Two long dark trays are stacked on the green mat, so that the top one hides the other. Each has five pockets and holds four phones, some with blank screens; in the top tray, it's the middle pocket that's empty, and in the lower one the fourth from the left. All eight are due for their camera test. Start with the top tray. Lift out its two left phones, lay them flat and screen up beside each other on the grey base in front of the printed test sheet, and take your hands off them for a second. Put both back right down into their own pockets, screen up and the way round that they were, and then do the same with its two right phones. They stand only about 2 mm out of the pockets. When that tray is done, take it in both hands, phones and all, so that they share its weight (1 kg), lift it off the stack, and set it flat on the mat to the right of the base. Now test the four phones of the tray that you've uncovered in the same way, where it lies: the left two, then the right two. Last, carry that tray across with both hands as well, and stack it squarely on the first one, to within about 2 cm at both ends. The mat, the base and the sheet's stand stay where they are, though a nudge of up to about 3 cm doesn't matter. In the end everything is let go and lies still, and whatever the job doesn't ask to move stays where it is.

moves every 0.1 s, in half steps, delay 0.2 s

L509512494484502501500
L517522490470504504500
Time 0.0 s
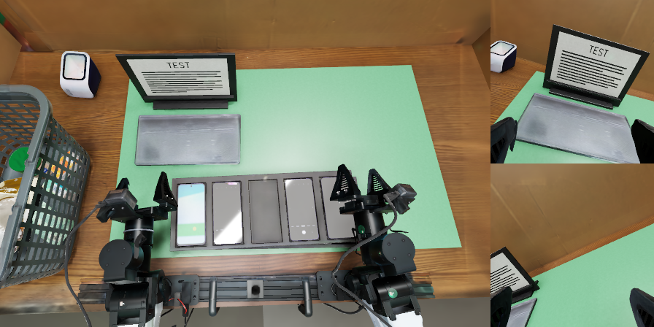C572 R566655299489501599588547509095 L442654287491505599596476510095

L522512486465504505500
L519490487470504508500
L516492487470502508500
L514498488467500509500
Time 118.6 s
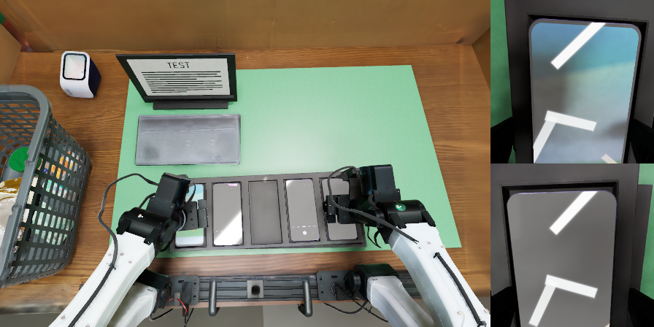C572 R570690278489597522599509506089 L460684275505596529599492507090

R496504499499496504490
R496504499498496503490
R496504499498496503490
R496504499499496504490
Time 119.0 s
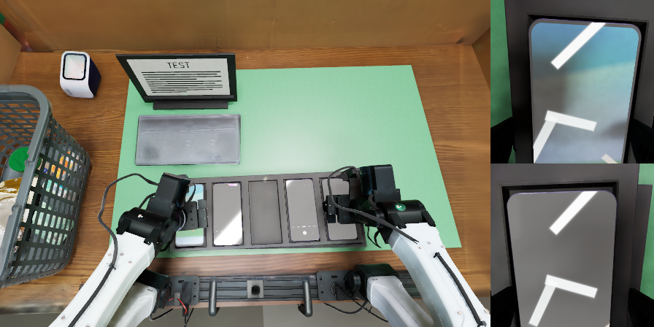C572 R570690278489597522599509506089 L460684275505596529599492507090

R496504499499496504490
R496504499498496503490
R496504499498496503490
R496504499498496503490
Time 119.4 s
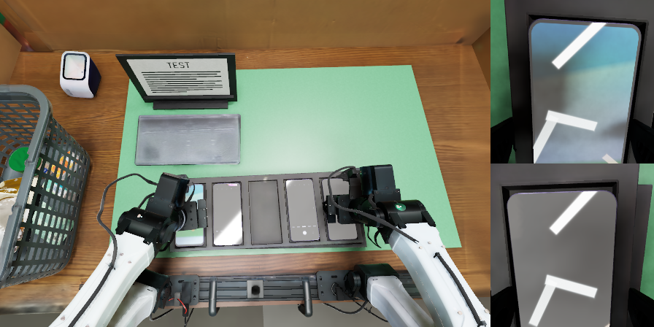C572 R570690278489597522599510506089 L460684275506596529599492507090

R496504499498496503490
R496504499498496503490
R494500501 L500496503
R495498504499496504490 L502494504
R494482513504496505490 L505478513506500499490
R493466520507496505490 L507462522508500499490
R493454520507496505490 L507452522508500499490
R495444521508496503490 L507444525511502498490
R497434522509496501490 L505440523514502498490
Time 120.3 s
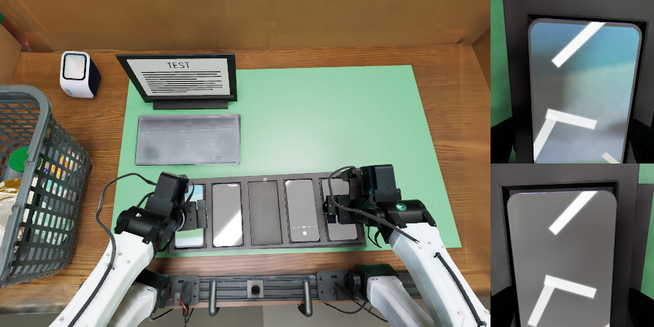C572 R570690278488597521599510507089 L460683274506596526599492507090

R498426523512496501490 L505434523514502498490
R501424523512498501490 L507436525516502499490
R502430521513498499490 L507440525516502499490
R503442524514498500490 L508452527517502497490
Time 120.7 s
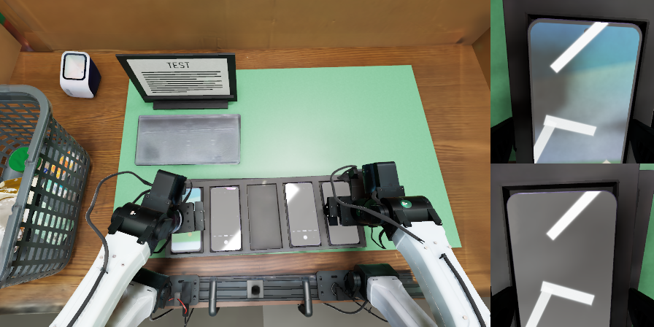C572 R569686275487598515599512506089 L459678271505598521599493508090

R502452528516498499490 L505462531518500498490
R504456530516498499490 L507468532518502498490
R504458530516498499490 L507468532518502498490
R504458530516498499490 L507468532518502498490
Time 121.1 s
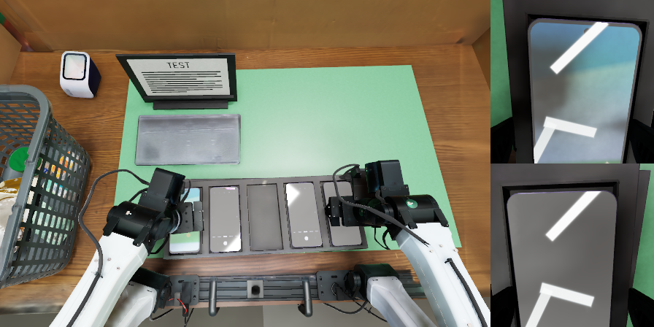C572 R569683274487598514599512506089 L459675271505598520599493508090

R504458530516498499490 L507468532518502498490
R501464526513498499490 L506474526516502499490
R501478516508498499490 L504484518510500500490
R501490506 L503494510
L501498506
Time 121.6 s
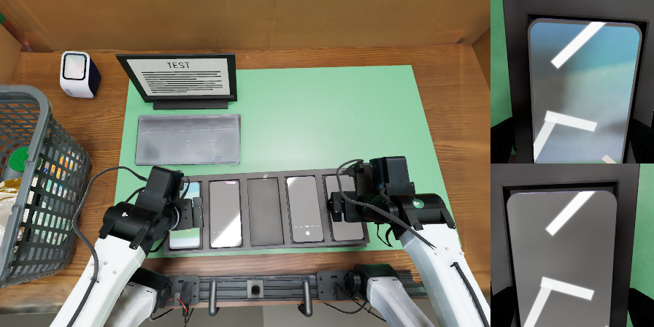C572 R570679278487597520599512507089 L459672273506596526599492508090

L502498504
hold
hold
hold
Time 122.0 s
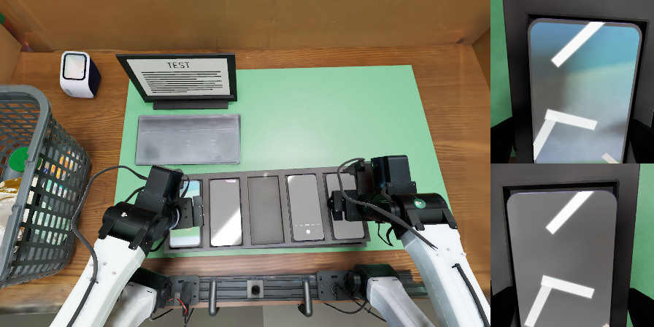C572 R570678278487597521599511507089 L460671274506596527599492508090

R518500523 L519498526
R536500545 L539498549
R544502556 L544500558
R544506558 L546502557
R546508557 L548502556
R543508557 L547502555
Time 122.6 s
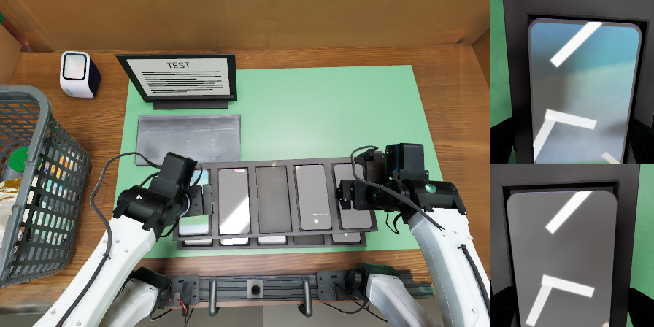C572 R576677285488597522599511506089 L466671282506596529599492507090

R544508558 L546502557497498500490
R546510560 L547502558
R543510557 L546504557
R544510558496496502490 L547504558
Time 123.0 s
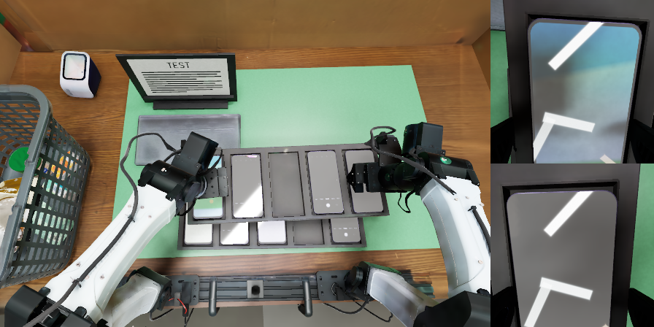C572 R584677295488597521599511506089 L474670292506596528599492506090

R546510560 L549504559
R544512556 L547504555
R543512553 L547506555
R545512554496498502490 L548506556496500502490
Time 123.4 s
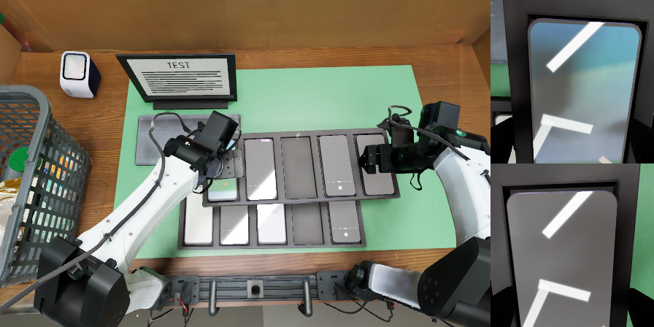C572 R593676307488597522599511506089 L483670303506596528599492506090

R542514552495498504490 L543506553
R542516552493496503490 L543506553
R542516554493496503490 L546506552
R542516552 L545506551
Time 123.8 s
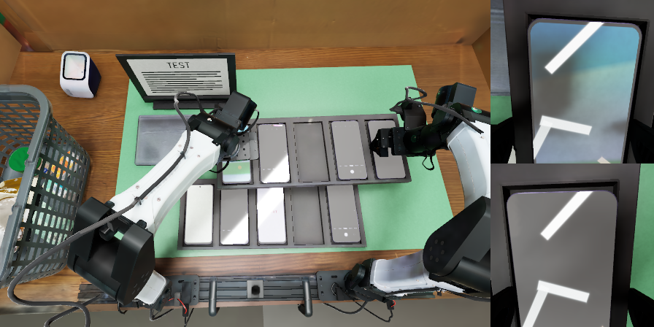C572 R602676317488597522599511506089 L491670314507596528599491506090

R543516553 L546508552
R545516554 L547506555
R543516553 L545508554494500501490
R543522553 L545514554
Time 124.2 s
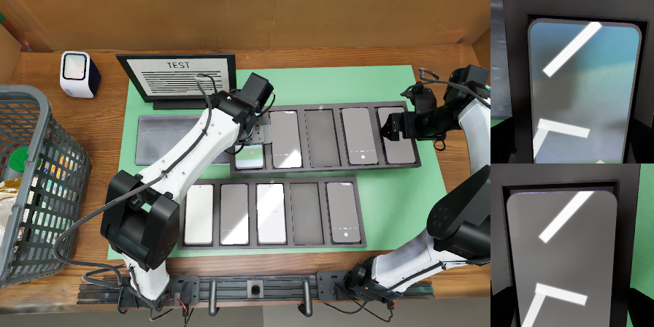C572 R610675328488597521599511506089 L500669325507596528599491506090

R542526554 L545518554
R539530552 L541520549
R528546537 L530538534
R517562524 L521552519
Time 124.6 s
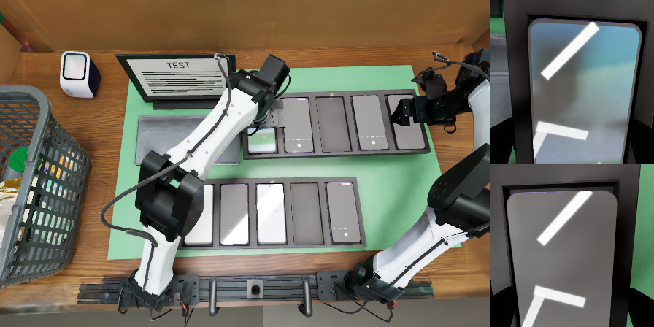C572 R619676338488597521599511505089 L508670336507596527599492505090

R504554508495496504490 L508544506
R499556502495496504490 L502548501
R495552497 L500544497
R493556495 L496550495
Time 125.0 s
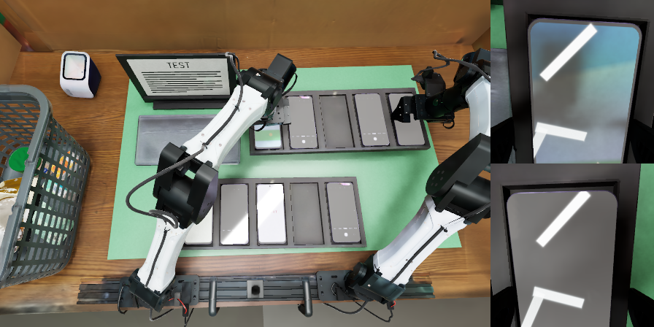C572 R622682342488597520599511505089 L512676340506596527600492506090

R490558483490498503490 L492548484490500503490
R489564477488498504490 L491550479488500504490
R489564477488498504490 L491552479488500504490
R491562479488498504490 L492552480489498502490
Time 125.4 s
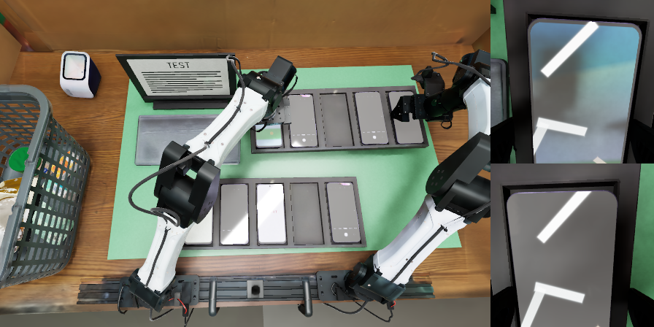C572 R623684344488597523599511506089 L513678342507595530599491505090

R491562479488498504490 L491552479489498502490
R491564479488498504490 L489552477488498504490
R490566476488498504490 L489552477488500504490
R490562476488498504490 L489548477488500504490
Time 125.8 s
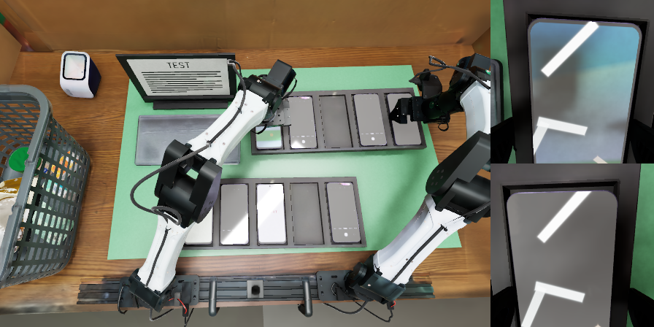C572 R623687344489597524599510506089 L513681342507595530599491505090

R489554477488498504490 L489542477489498502490
R489548477488498504490 L489536477489498502490
R489546477488498504490 L488534479489498502490
R489544477489498505490 L488530479489500505490
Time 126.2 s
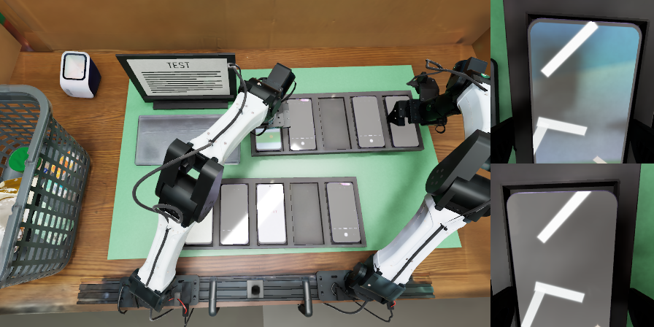C572 R624690344489597523599510506089 L513684342507595530599491505090

R489544477488498504490 L488530479489500505490
R489536480490498503490 L491526481490500503490
R493524485493498503490 L492518487493500503490
R496512492 L495510494
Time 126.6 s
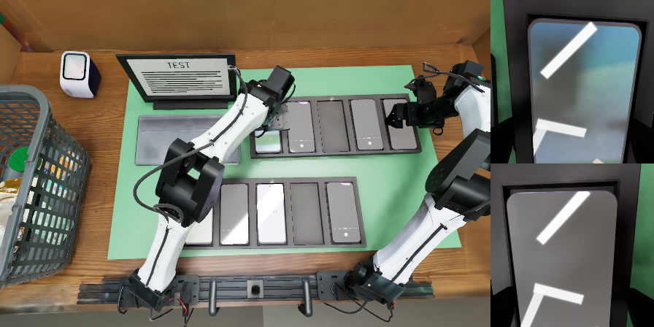C572 R623693343488597521599512505089 L513686340506596528600492506090

R497504498 L497504500
hold
hold
R500496500 L500494503501500498490
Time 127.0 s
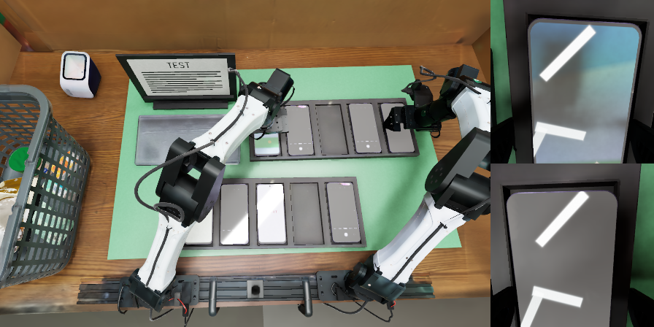C572 R622695341487597519599512505089 L512687339506596526600493506090

R502490504501498498490 L502486504
R503490507504498498514 L502484504504500498514
R503488507504498498506 L503484507504500498506
R503486507 L503482507
R507486505501506498500 L499482504
R507486507501510498500 L499482504504494498500
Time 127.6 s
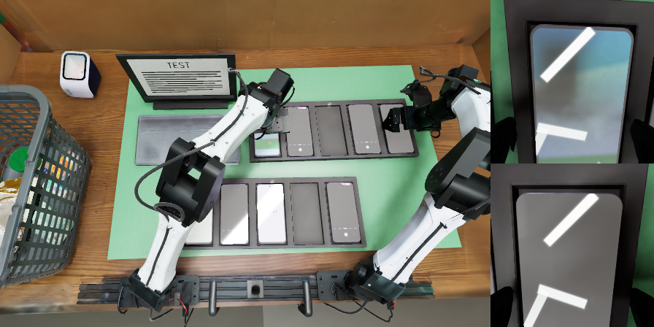C572 R622695341486597519599512510094 L513687339507596526600492504094

R507486510504510498500 L499482504504494498500
R507486510504512498500 L499482504504494498500
R507486507503512500500 L499482504504494498500
R505486506503512500500 L499482504504494498500
R505486506503510500500 L499482504504494498500
R505488506501510498500 L499484504504494498500
R505488506501508498500 L499484504
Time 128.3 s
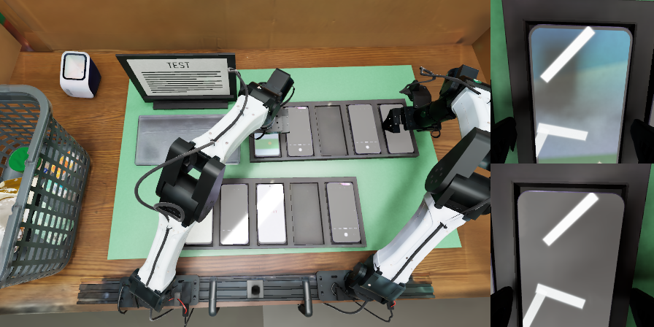C572 R622695341486597518599512510094 L513687339507596526600492503094

R507488505501506498500 L498486503
R505490503 L497496500
R503492502 L497508498
R504494501 L498514496
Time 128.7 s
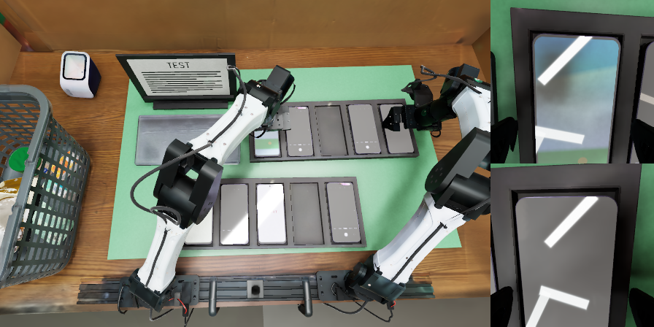C572 R622694342486597519599513507094 L513684340508595529599490505094

R504496501 L498514496
R503498500 L498514496
L498514496
L498512496
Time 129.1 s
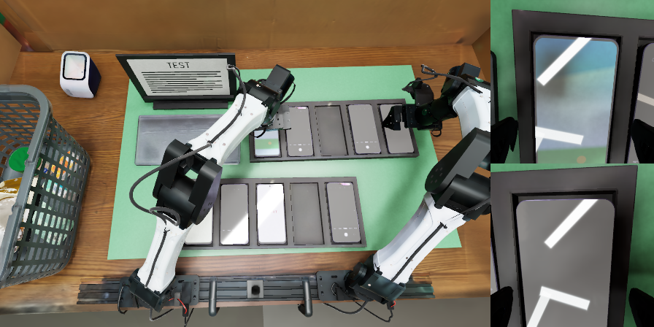C572 R622694342486597519599513506094 L513684340508595529599490506094

L497512498
L498512496
L498512496
R504482505505498496500 L497512498
R506464509509500494500 L497512498
R474442506507500493500 L498512496
R442428503505500493500 L498512496
R413450495 L497512498
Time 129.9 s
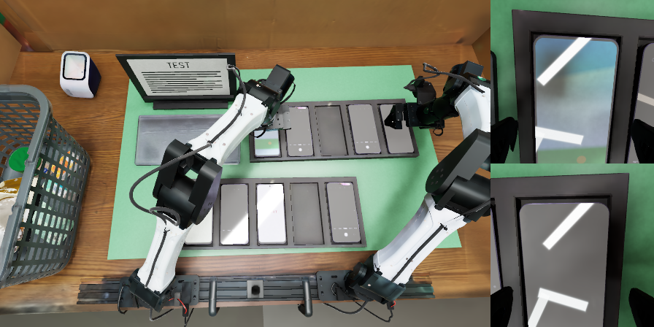C572 R623690343488597522599511506094 L513684340508595529599490506094

R403488488 L497510498
R409524480490504500500 L497510498
R437538478487508501500 L497508498
R437534478488508499500 L498506499
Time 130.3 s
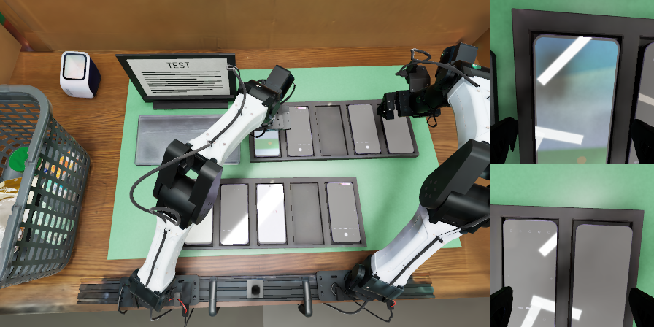C572 R610678345491596527599506511094 L513684340508596528599490506094

R433526480493508500500
R421520481494508498500
R436520484493508500500
R437522482493508500500
